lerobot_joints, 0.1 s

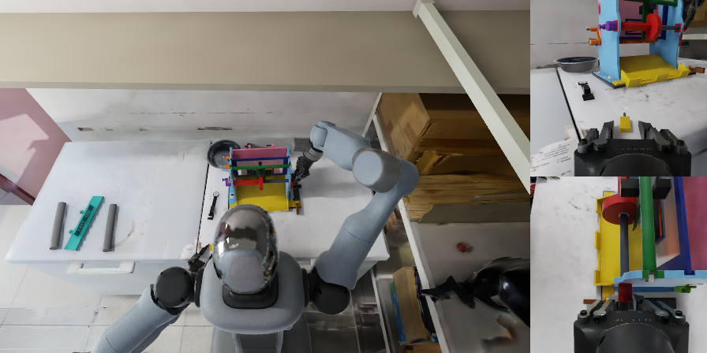R joints -95 -70 45 92 81 -3 -55, 490 -162 175, 1 26 -97, 100 5 2, 22. L joints 139 -44 -37 -128 -20 -28 -6, 241 201 9, 87 -41 -26, -43 -90 -2, 38. Camera -174 -43 1177, 56 1 -83, 1 -100 -1
{"right_j1.pos": -94.5, "right_j2.pos": -69.5, "right_j3.pos": 45.0, "right_j4.pos": 91.6, "right_j5.pos": 81.0, "right_j6.pos": -2.9, "right_j7.pos": -54.6, "right_grip.pos": 21, "left_j1.pos": 139.3, "left_j2.pos": -43.7, "left_j3.pos": -37.0, "left_j4.pos": -128.5, "left_j5.pos": -20.1, "left_j6.pos": -28.2, "left_j7.pos": -6.2, "left_grip.pos": 37}

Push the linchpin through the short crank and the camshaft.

{"right_j1.pos": -94.5, "right_j2.pos": -69.5, "right_j3.pos": 45.0, "right_j4.pos": 91.6, "right_j5.pos": 81.0, "right_j6.pos": -2.9, "right_j7.pos": -54.6, "right_grip.pos": 0, "left_j1.pos": 139.2, "left_j2.pos": -44.0, "left_j3.pos": -37.2, "left_j4.pos": -128.5, "left_j5.pos": -20.2, "left_j6.pos": -28.0, "left_j7.pos": -5.9, "left_grip.pos": 0}
